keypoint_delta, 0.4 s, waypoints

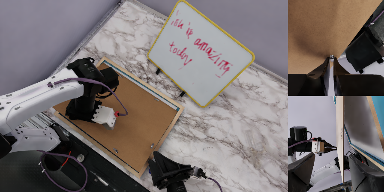R 49 652 2, -27 27 93, -22 92 -33, 66. L -237 645 141, -26 91 -32, -21 -37 -90, 7. Camera 771, 1 95 32, 100 -1 0

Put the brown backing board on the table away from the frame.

R500501500499502498500494502 L500494502511508510509501497
